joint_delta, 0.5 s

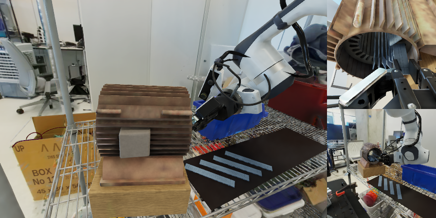R joints -5 59 7 -82 62 94 102, 599 253 150, -30 92 -25, 50 -8 -86, 22. Camera 267 423 365, 87 -27 -42, -26 -96 7

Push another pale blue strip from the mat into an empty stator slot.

R498500501499500500500514
